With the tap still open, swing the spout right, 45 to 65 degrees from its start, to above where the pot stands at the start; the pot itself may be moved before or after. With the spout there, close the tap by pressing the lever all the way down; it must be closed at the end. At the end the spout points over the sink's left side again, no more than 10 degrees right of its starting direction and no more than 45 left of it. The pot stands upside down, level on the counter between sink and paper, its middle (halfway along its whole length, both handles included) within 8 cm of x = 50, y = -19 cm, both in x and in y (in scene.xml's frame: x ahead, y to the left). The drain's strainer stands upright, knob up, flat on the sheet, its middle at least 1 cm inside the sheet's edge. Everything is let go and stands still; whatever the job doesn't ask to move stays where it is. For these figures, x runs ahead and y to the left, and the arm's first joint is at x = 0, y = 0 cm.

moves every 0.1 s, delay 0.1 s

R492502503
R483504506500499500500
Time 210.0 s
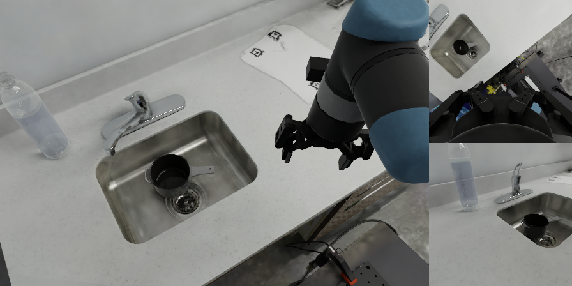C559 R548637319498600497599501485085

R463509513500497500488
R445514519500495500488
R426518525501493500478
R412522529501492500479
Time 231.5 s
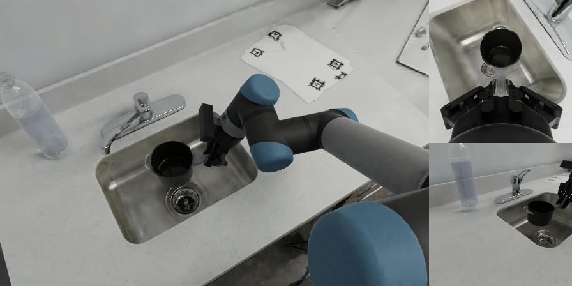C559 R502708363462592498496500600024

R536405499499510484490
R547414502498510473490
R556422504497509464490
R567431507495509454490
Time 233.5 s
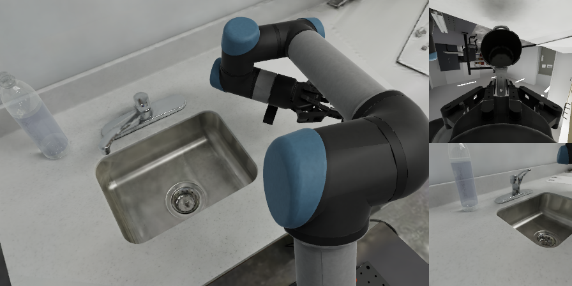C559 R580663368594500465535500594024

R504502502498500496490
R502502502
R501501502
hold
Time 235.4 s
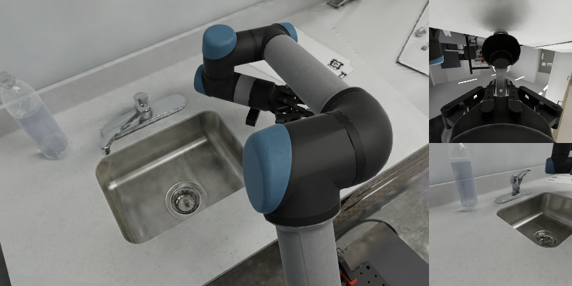C559 R568672375593499464536501593024

R454530516506500514490
R456533515506500516490
R460538514507500517490
R464542512507500519490
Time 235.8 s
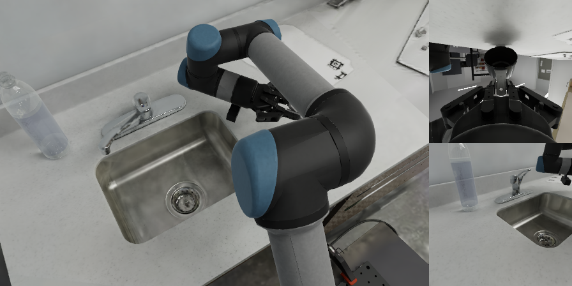C559 R557679379593511464536500593024

R469547510508500520490
R473550509508500521490
R479549506508500520490
R484546504508500519490
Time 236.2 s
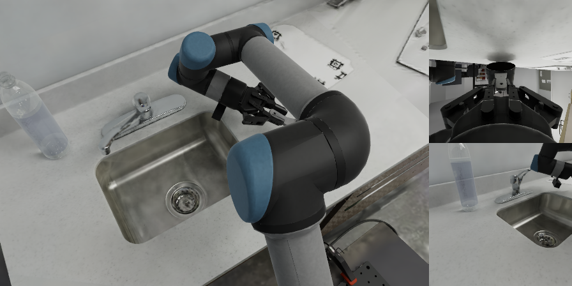C559 R550690382590528465536500593024

R489540502507500517490
R492535501506500515490
R495524500504500511490
R497515500503500507490
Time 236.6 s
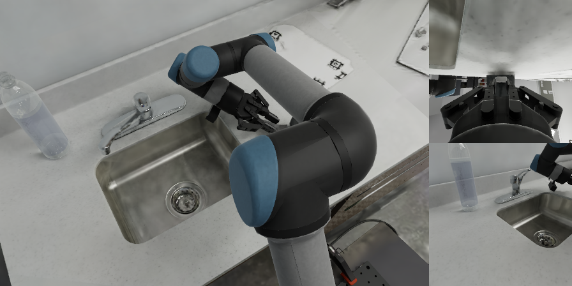C559 R547701383584543467536500593024

R499507499502500504524
R500503499501500502524
R500501499501500501524
R500500499500500501524
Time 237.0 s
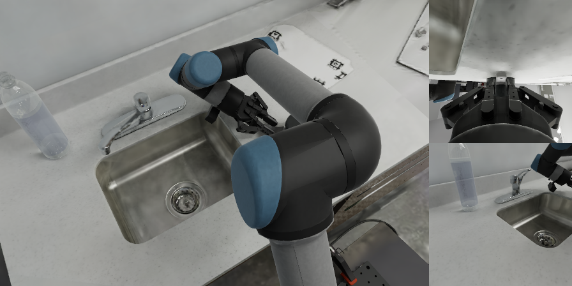C559 R546703383583546468536500593027

R500500499500500501517
hold
hold
hold
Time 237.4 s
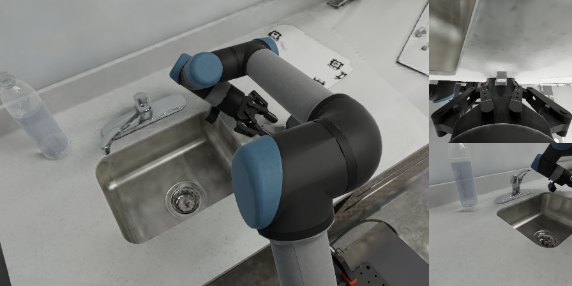C559 R546703383582547468536500593048

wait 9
R497492501
R494484502
R485474501502500503500
R477466499504501507500
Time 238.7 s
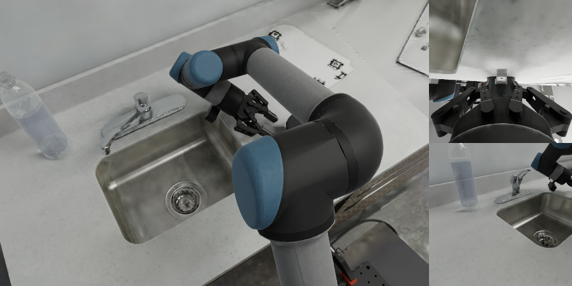C559 R546701383582547468536501593048

R464469490508502518500
R453474482512503527500
R439481472517504539500
R428488464520505547500
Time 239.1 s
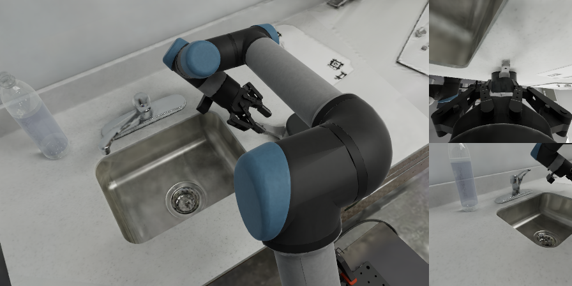C559 R539695381575558469538500593048

R420494459522506551500
R416499455523506552500
R414507451523508548492
R414514448522509543492
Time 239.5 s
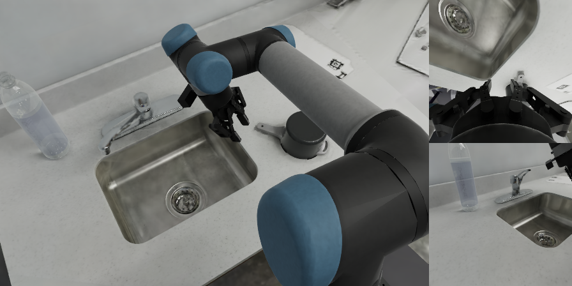C559 R519693370540590481544499590048

R417525447519511536483
R420534446516513530484
R430547450513512523488
R438559455510511518489
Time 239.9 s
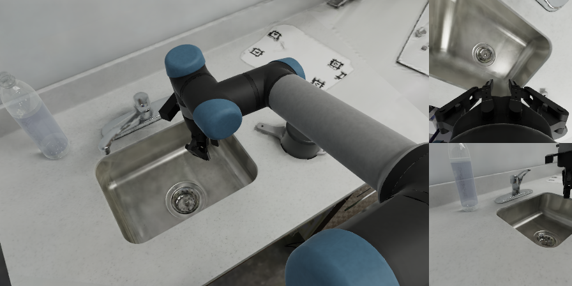C559 R502698360514599493552499586035

R452573464507508512500
R464584472504505508500
R474590479502503505500
R481592484
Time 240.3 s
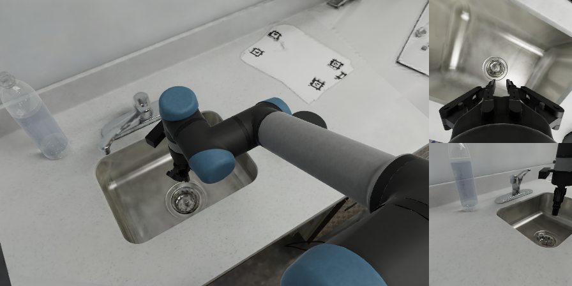C559 R489714352502600500558499581028

R487578488
R491564490
R494544493
R496528494
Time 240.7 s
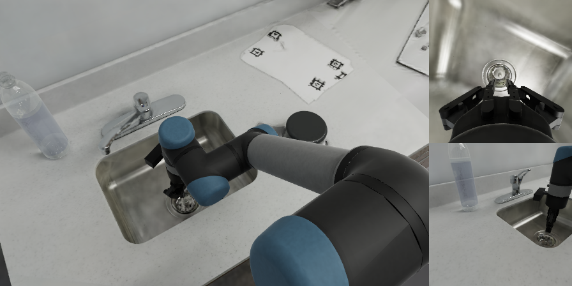C559 R485734349500600500559500581028

R498517496
R499510496
R499506497
R499504497
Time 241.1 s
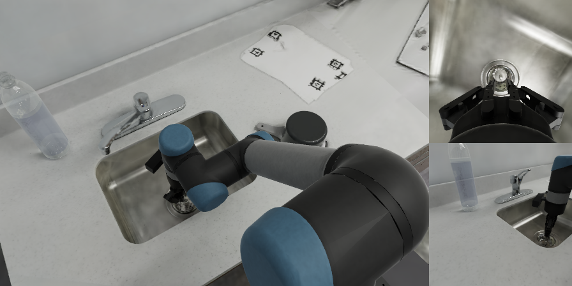C559 R485738348500600500559500581028

R499502498
hold
hold
hold
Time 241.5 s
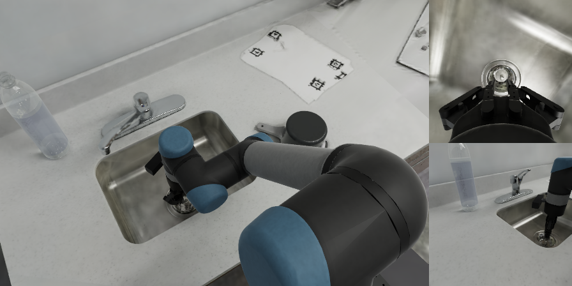C559 R484738348500600500559500581028

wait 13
R501507501
R501513501
R501521501
R501528501
R502531500
R502531499
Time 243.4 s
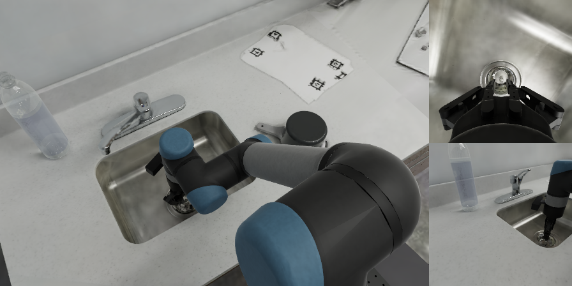C559 R484742349499600500559500581028

R502530498
R502528498
R502522498
R502516497
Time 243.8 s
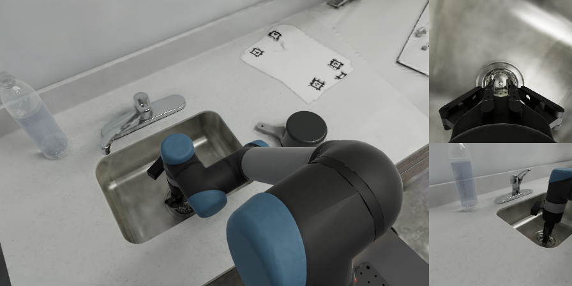C559 R484748349499600500559500581028

R502511497
R502507497
R502506497
R502505497
